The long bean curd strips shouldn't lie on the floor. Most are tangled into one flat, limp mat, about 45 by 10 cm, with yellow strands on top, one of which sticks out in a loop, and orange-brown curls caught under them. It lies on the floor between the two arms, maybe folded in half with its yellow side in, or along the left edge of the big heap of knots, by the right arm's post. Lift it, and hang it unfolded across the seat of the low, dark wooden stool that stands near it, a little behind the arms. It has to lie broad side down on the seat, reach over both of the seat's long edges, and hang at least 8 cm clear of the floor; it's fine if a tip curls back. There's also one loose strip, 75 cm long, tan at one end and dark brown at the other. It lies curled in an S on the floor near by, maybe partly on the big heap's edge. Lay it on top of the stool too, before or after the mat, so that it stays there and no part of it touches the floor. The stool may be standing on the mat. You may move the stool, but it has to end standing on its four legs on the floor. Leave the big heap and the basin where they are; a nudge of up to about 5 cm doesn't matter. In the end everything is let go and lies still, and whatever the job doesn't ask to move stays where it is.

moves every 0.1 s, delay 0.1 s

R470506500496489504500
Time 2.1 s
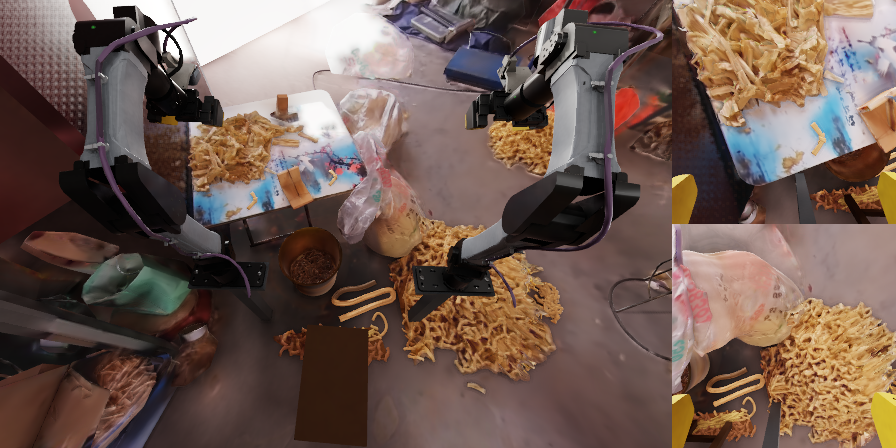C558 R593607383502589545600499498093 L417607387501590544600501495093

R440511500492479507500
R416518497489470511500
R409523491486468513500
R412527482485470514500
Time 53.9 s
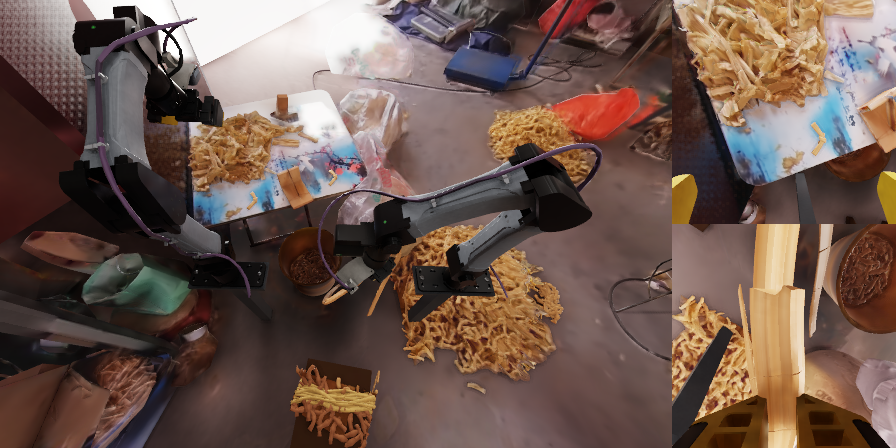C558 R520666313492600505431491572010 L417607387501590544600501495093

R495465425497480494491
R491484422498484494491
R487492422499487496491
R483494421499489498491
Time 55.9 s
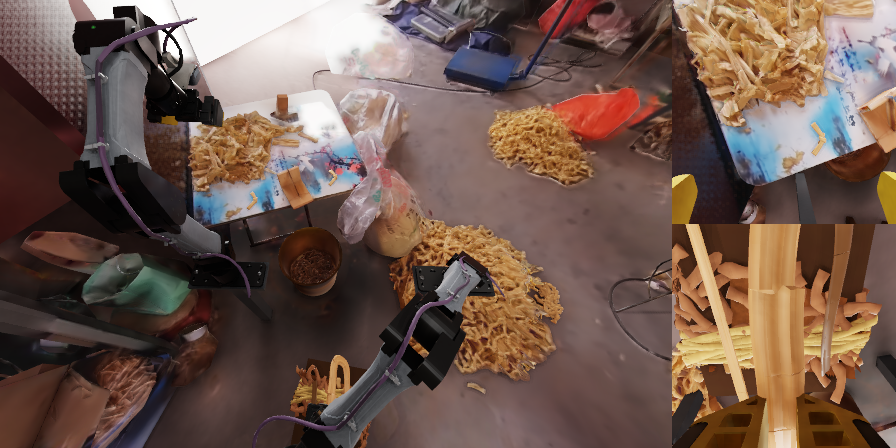C558 R496703234496600506402495517010 L417607387501590544600501495093

R497553489496498504491
R498544490496499504491
R498539490497499503491
R499525492498499502491
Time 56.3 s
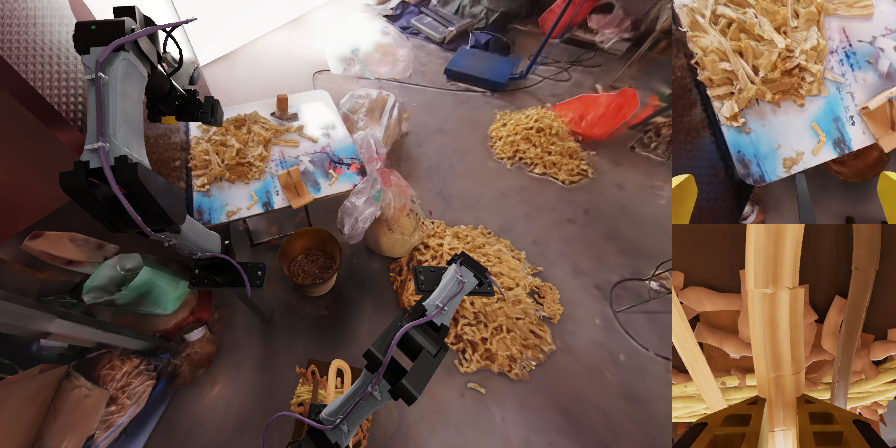C558 R495722233494600504402494517010 L417607387501590544600501495093

R499513492
R497500489497499503491
R495495487497499503491
R496495488497499503491
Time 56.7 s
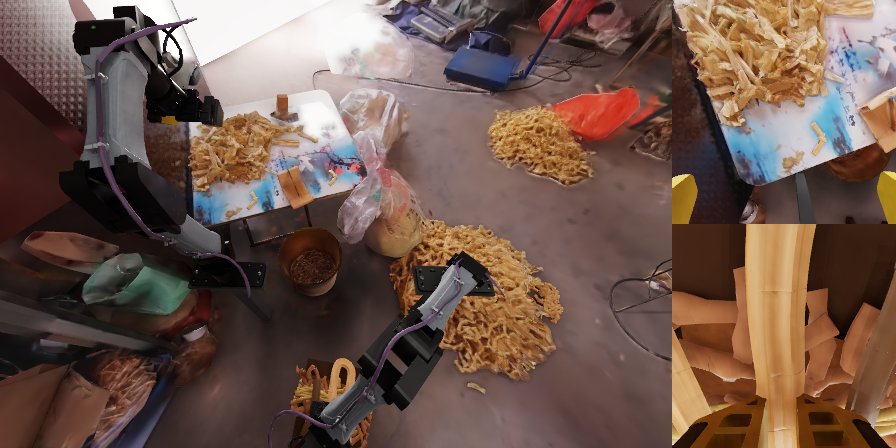C558 R496729234495600504402494516010 L417607387501590544600501495093

R497495489498499502491
R497495490498499502491
R498496491
R501498495
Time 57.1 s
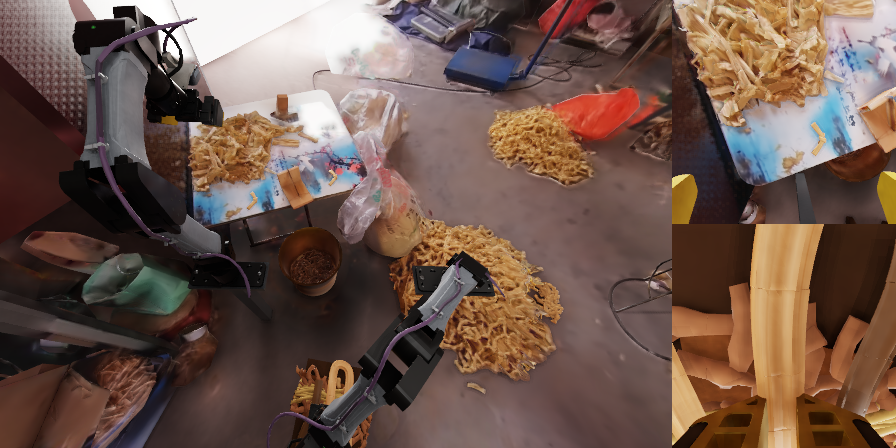C558 R494728232493600502402493516010 L417607387501590544600501495093

R501499498
hold
hold
hold
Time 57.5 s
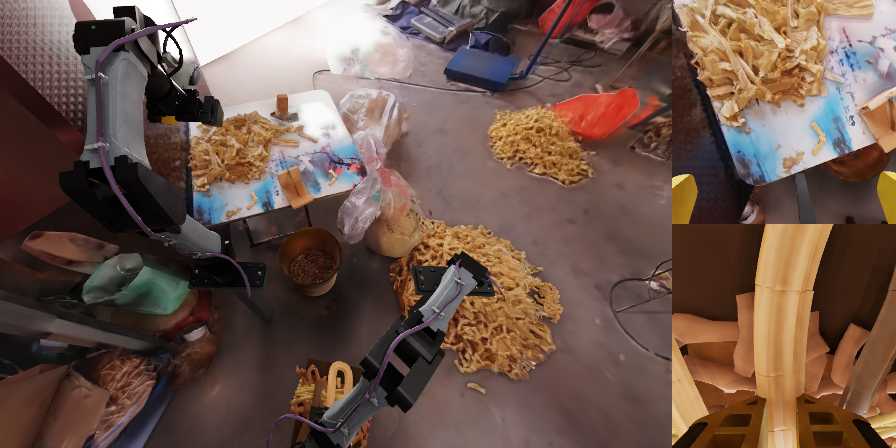C558 R495728231493600502401492515010 L417607387501590544600501495093

R499499500500500500523
R499499500500500500523
R500499501500500500518
R500500501
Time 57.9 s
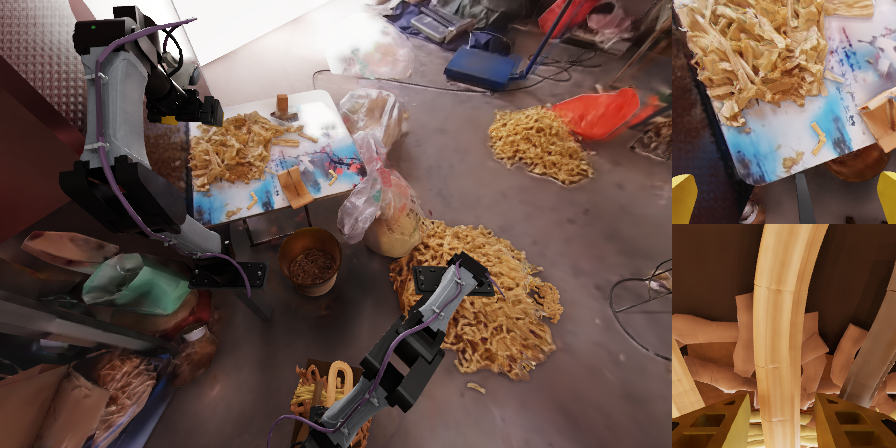C558 R495728231492600502401492515031 L417607387501590544600501495093

hold
hold
R500484501
R500468501
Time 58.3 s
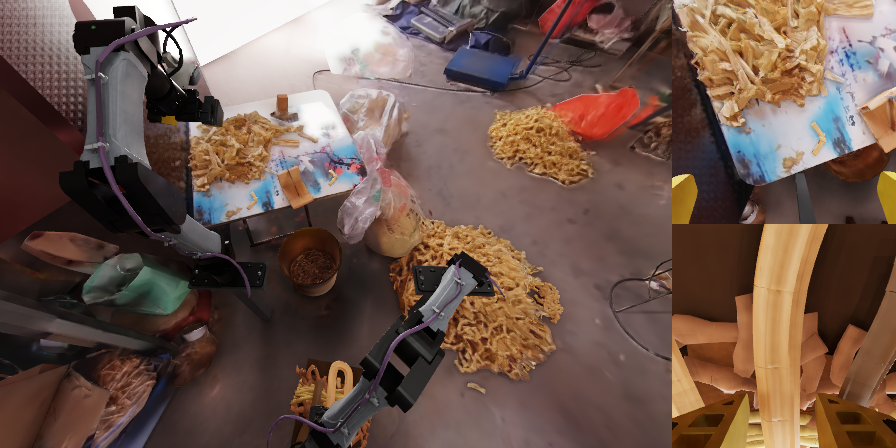C558 R495728231492600502402492515032 L417607387501590544600501495093

R500449501500500500514
R500431501500500500514
R500419501500500500531
R502417503501500499525
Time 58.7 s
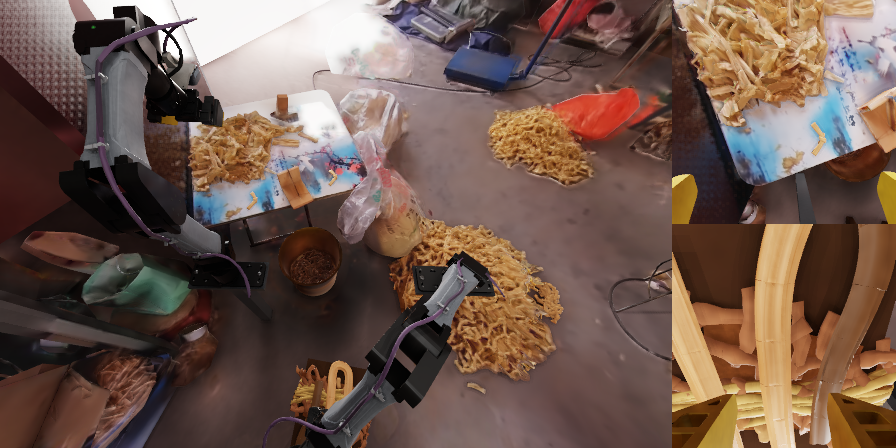C558 R494720230492600502402492515045 L417607387501590544600501495093

R506421507502500498536
R507422509503500497524
R507443508502500497513
R506461507
